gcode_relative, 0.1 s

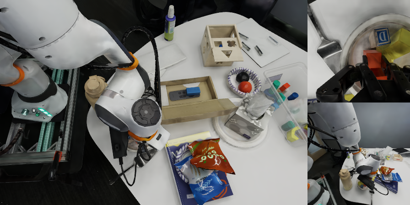R 367 -178 45, -11 12 -99, -13 98 14, 29. Camera 409 -407 804, 3 45 -89, 100 -6 0

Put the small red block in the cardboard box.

G91 G1 X-0.1 Y0.4 Z0.1 A0.0 B0.0 C0.0 S0.3
